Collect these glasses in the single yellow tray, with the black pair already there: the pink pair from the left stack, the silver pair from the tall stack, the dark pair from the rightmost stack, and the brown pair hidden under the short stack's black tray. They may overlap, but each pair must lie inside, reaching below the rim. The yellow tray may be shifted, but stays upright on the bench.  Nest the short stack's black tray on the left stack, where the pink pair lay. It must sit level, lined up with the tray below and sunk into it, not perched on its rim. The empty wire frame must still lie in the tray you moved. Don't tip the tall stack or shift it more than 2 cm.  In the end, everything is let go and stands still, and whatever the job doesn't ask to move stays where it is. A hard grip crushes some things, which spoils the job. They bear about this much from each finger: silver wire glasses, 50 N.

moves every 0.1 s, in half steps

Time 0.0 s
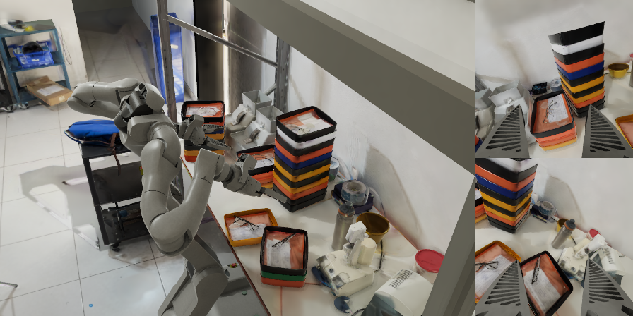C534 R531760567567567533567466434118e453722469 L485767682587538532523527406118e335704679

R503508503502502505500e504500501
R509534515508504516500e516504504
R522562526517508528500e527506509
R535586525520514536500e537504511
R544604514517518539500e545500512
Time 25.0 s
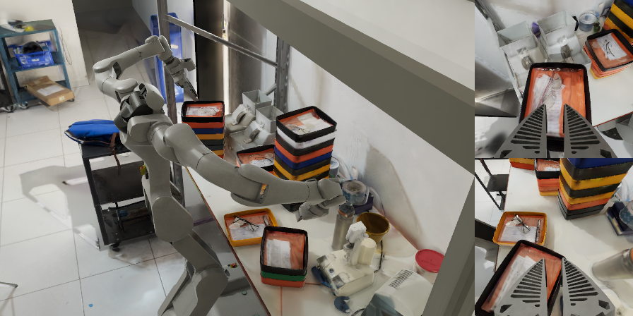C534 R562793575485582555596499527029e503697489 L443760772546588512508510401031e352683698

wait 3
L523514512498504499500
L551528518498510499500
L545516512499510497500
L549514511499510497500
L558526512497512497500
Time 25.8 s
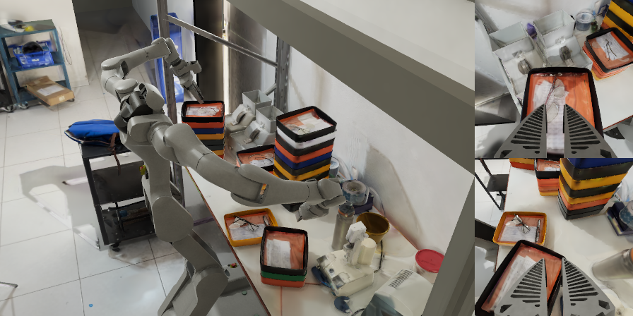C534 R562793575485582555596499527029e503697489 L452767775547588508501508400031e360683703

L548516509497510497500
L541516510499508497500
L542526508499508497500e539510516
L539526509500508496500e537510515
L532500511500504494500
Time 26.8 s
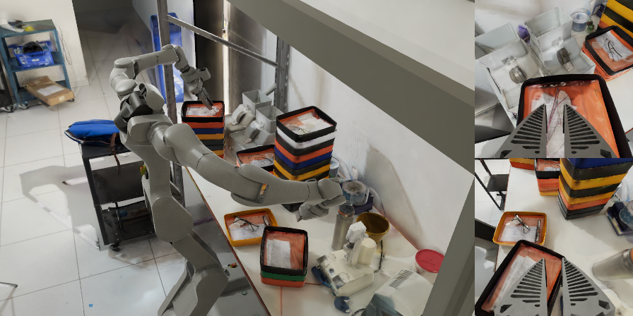C534 R562793575485582555596499527029e503697489 L462777779549587503494507400031e373684708

L506510500
L505510498
L505510498
L505510498
L503508499
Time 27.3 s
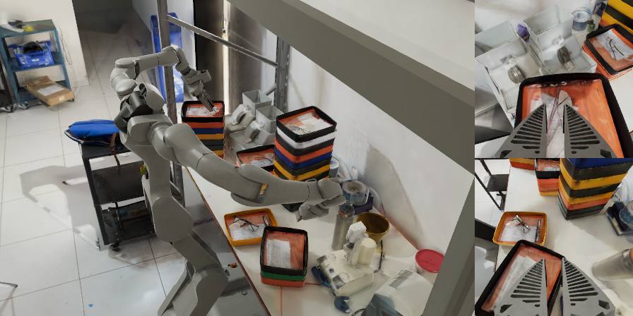C534 R562793575485582555596499527029e503697489 L463780779549587503494507400031e374685708

L503506499
L503502497
L503500497e498510499
hold
L503496499
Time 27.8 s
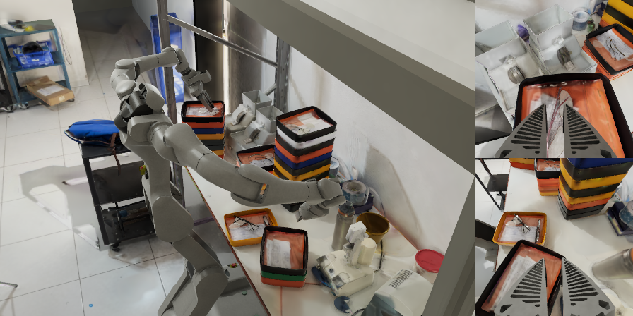C534 R562793575485582555596499527029e503697489 L463780779550587503494507400031e374686708

hold
hold
hold
hold
hold
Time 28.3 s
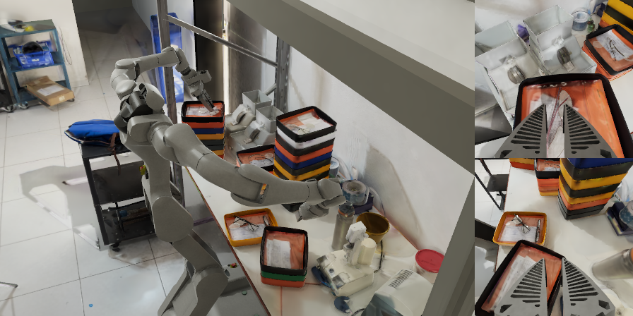C534 R562793575485582555596499527029e503697489 L463780779550587503494507400031e374686708

hold
hold
L500502500500500500468
L500502500500500500468
L500500500502500501488
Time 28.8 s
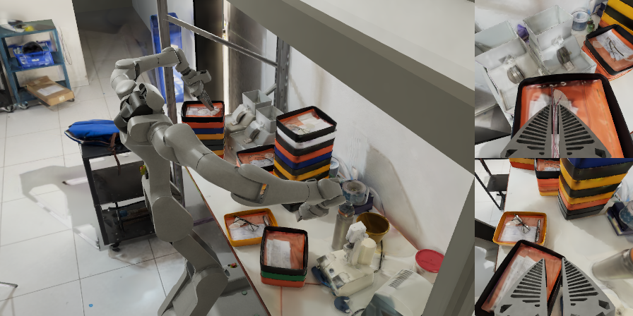C534 R562793575485582555596499527029e503697489 L463780778550587503494507400009e373686708

L500500500502500501491
L499500502500500500491
L499500502500500500491
L502462501509504495491
L503424499515510489491
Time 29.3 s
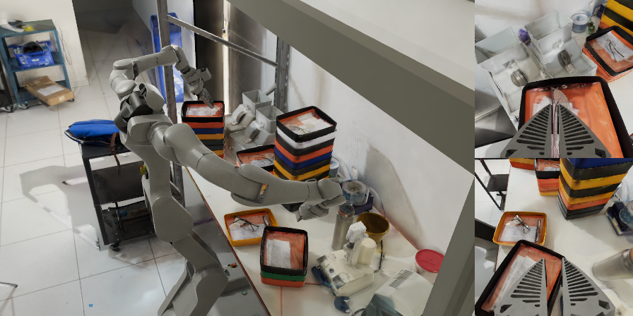C534 R562793575485582555596499527029e503697489 L464775779552585506492512401009e370686707

L503424499521514485491
L510432502526516483491
L526436504530518480491
L538440507530518480491
L525464503518510488491
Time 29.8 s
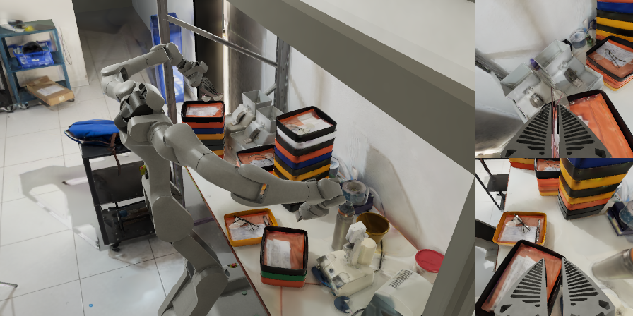C534 R562793575485582555596499527029e503697489 L469759780565574515482535408009e358690702

L509486499506504496491
L502494501
L502494501
L501496503
L501496503
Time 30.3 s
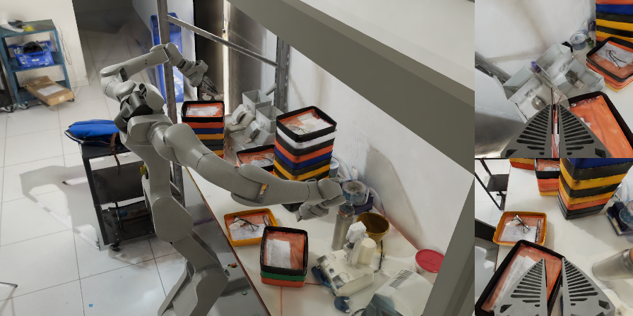C534 R562793575485582555596499527029e503697489 L469758780566573516481537409009e356691701

hold
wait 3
L504498469499502491491
L507496440498504484491
L505498422494504483491
L502500451496502490491
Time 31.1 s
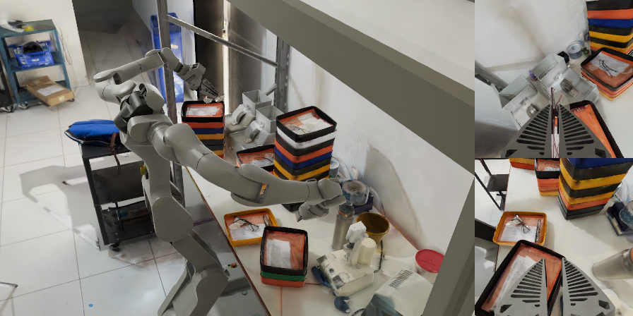C534 R562793575485582555596499527029e503697489 L471757770573567514482537409009e349696696

L502500451496502490491
L509498435495504485491
L507498423497504481491
L504498448497502486491
L505498446496502488491
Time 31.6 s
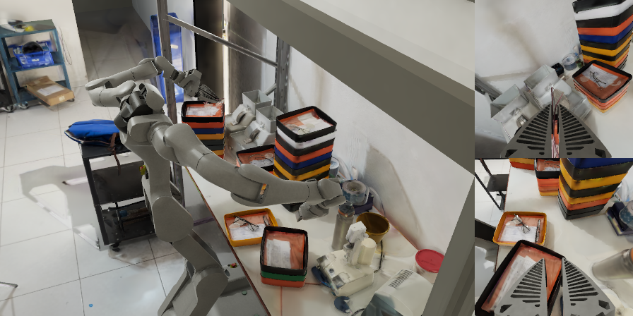C534 R562793575485582555596499527029e503697489 L472757756580559510484537409009e341702688

L508496432497504486491
L508496421495506485491
L505496446496504490491
L504498448496502488491
L506498431497504486491
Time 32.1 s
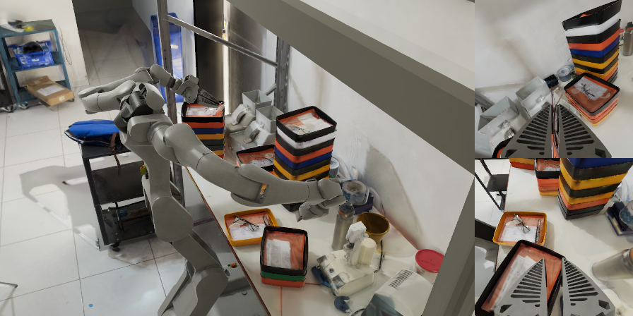C534 R562793575485582555596499527029e503697489 L474756741586550506485537408009e336707679

L505496422495506485491
L504496448496504490491
L506500448497504492491
L508502432497504490491
L508502421496506488491
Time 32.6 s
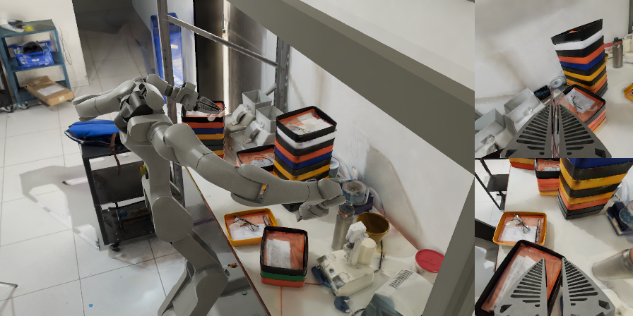C534 R562793575485582555596499527029e503697489 L475756725591542501484536408009e331711670

L504502448497504492491
L507504451499504493491
L508510437499506493491
L510510426499508491491e489500474
L507506451500504494491
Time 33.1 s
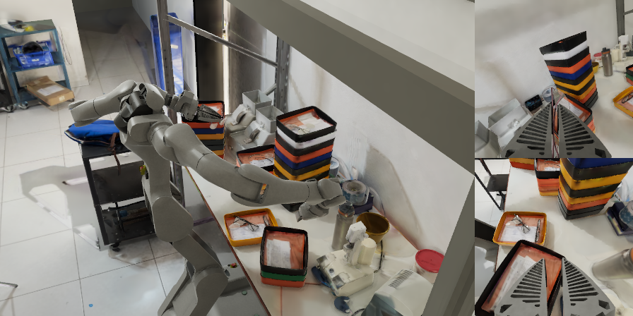C534 R562793575485582555596499527029e503697489 L478758710593535496482537409009e329713664

L507510451500504496491
L510518437500508496491
L511516429498510495491
L509508452499506497491
L511514452501506498491
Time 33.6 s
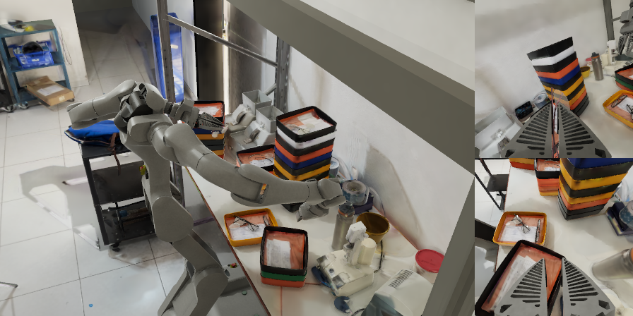C534 R562793575485582555596499527029e503697489 L480762696594533490477537410009e329714661

L514522439501508498491
L514522432501508498491
L510514454
L512518455500508500491
L514526443501510503491
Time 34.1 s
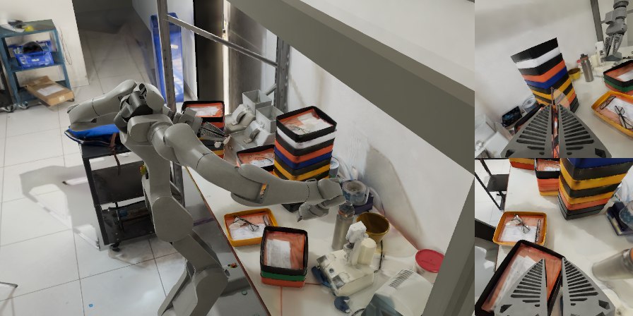C534 R562793575485582555596499527029e503697489 L483768682593533484471538412009e329716661

L517530438501510503491
L514520456502508501491
L513520458503508503491
L517528447502510505491
L518534438502512505491
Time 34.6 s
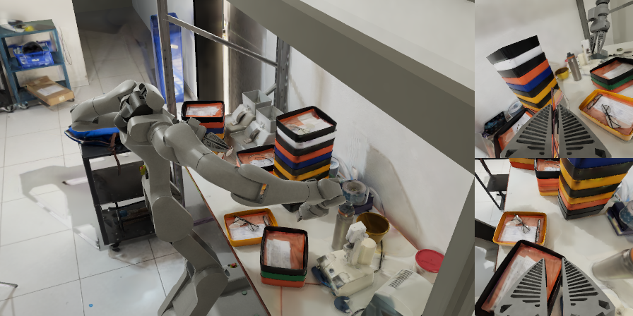C534 R562793575485582555596499527029e503697489 L487776669590536476462538416009e332719664

L514522460503508503491
L515520458504508506491
L516530444505512509491
L518532438504514510491
L514522460501508507491
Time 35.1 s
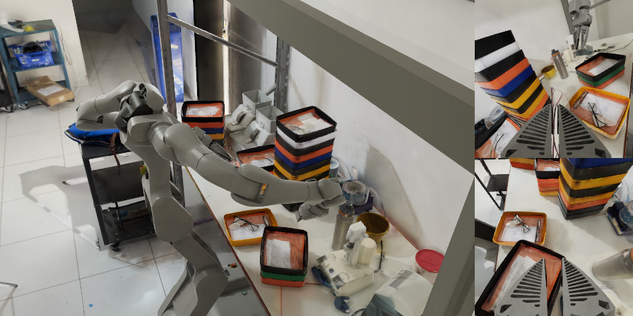C534 R562793575485582555596499527029e503697489 L490783656585543469452538421009e336721671

L515522458503508508491
L515530446506512511491
L520532441508516512491
L514520460506510507491e536508545
L514520460505510509491
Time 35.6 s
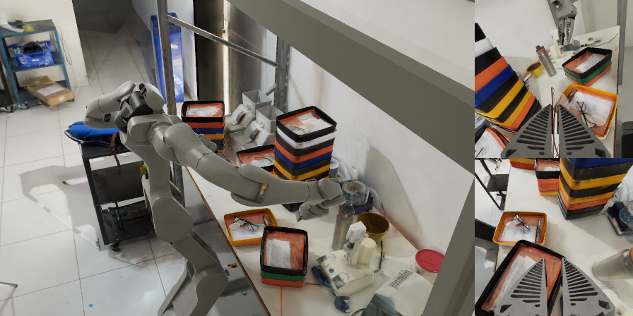C534 R562793575485582555596499527029e503697489 L493790644577551463441537428009e344725681

L514532443507514514491
L520532441509516515491
L517518464507512509491
L518518466509512510491
L517528448509516515491
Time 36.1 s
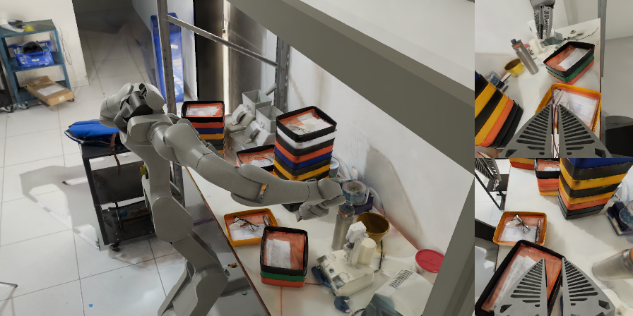C534 R562793575485582555596499527029e503697489 L495799630565563457428532438009e361730692

L525528450511516515491
L525510480510508506491
L528508483510510506491
L518530455508516516491
L530524469512514513491
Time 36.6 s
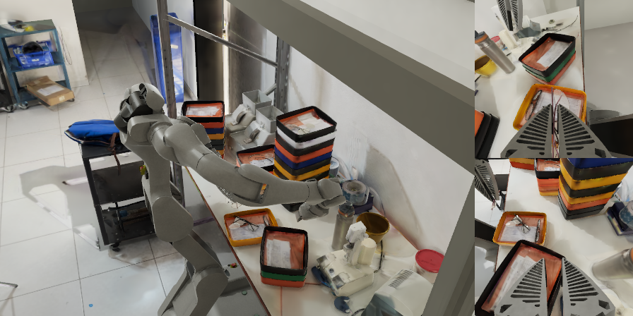C534 R562793575485582555596499527029e503697489 L497808617549574454416525452009e386738700

L539524479514514512491
L534536470513518516491
L535522484511514511491
L533526487510514513491e607498496
L520548478511518520491
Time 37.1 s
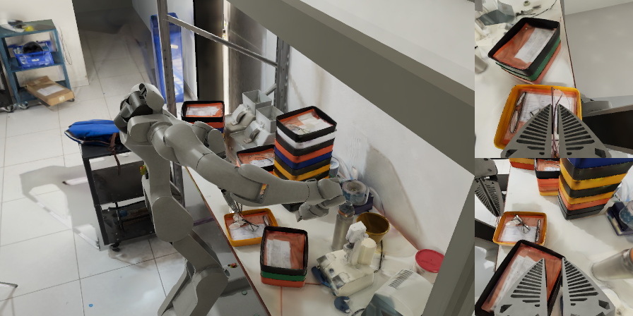C534 R562793575485582555596499527029e503697489 L499819609528585455406514468009e414742700

L526532489510512513491
L526532493511514511491
L512550492510518517491
L516540492507516514491
L517532496504508506491
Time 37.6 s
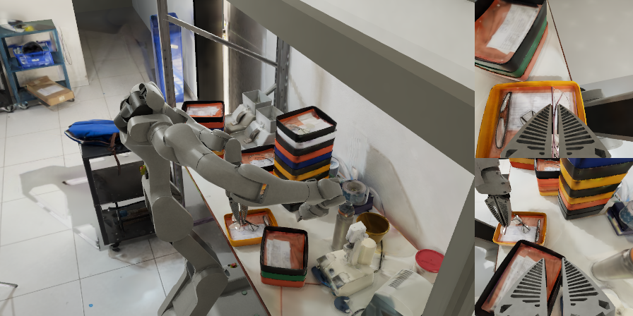C534 R562793575485582555596499527029e503697489 L502830607511591459402504482009e434740696

L509530495503504503491e532486496
L501528496501504503491e526486500
L508518501502504501491
L501518498
L498516495501502503491
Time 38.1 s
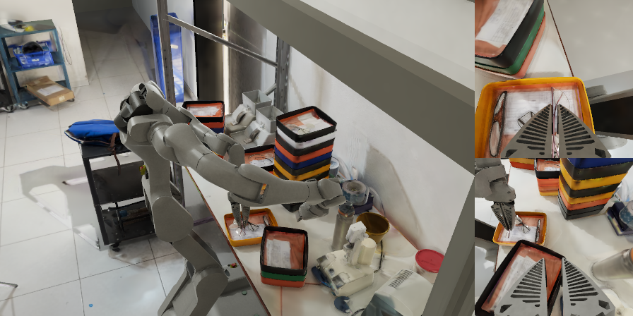C534 R562793575485582555596499527029e503697489 L503837607508592461401502484009e438739694

L498514495
L500510496
L499510497499502502491e513490501
L497512497e514490502
L503508499
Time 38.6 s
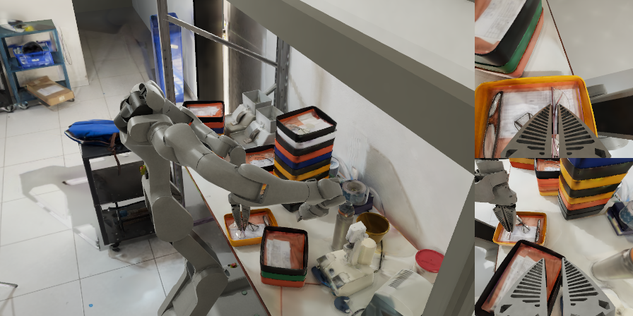C534 R562793575485582555596499527029e503697489 L503839607507592461401501485009e440738694

L499506497
L495502496
L496500494
L496500494
L493500495
L493500495
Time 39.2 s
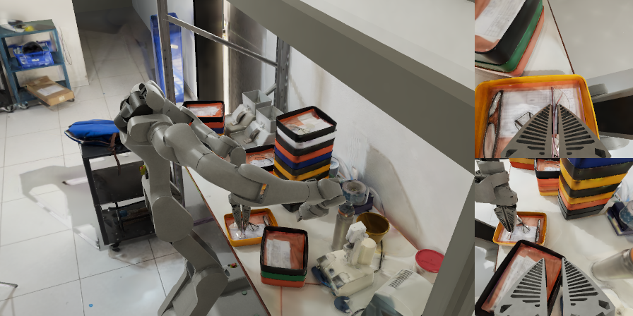C534 R562793575485582555596499527029e503697489 L503840607507592461401501485009e441738694

L497500497
L497500497
hold
hold
L499500497500500500522
L498500499500500500522
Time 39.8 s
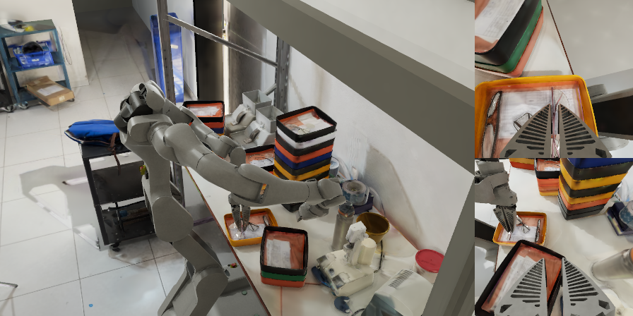C534 R562793575485582555596499527029e503697489 L503840606506592461401501486018e441738694

L500500500500500500518
hold
hold
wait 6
L499462502504508501500
L499424502506518502500
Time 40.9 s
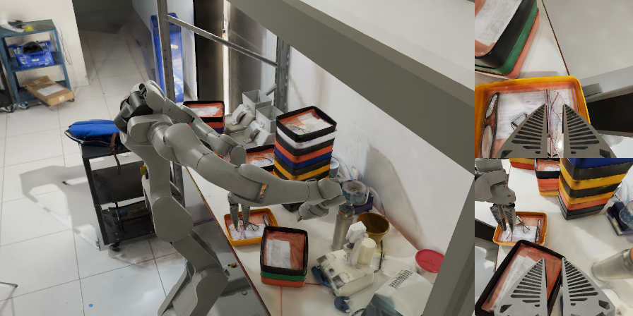C534 R562793575485582555596499527029e503697489 L501838606504592461401499488028e442737694

L512408507510528497500
L514414514512534496500
L517414518512538496500e570396509
L517414522513540494500e566388507
L528410533514538493500
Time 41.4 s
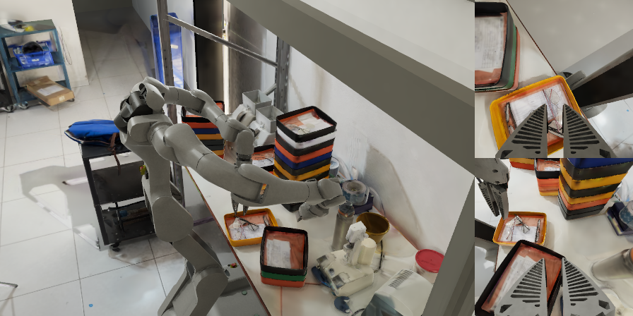C534 R562793575485582555596499527029e503697489 L501816610492596472402498520028e457714696

L520416532511538494500
L516424535510538496500
L516426541512538496500e531380498
L526422547511538494500e524370495
L535420551511540489500
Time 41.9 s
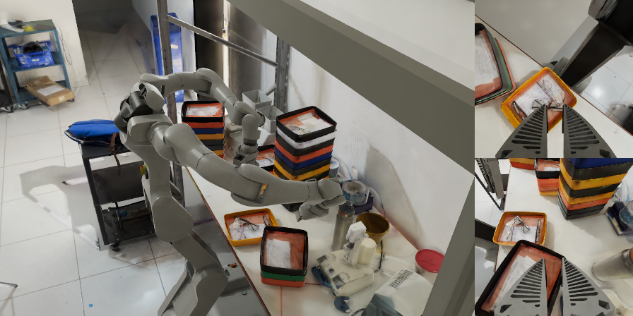C534 R562793575485582555596499527029e503697489 L502799620486598485415496552028e464690696

L535422551511540489500
L530426549510538491500e500390485
L535426547509538489500
L538422545507540488500
L533428546508538490500e485416483
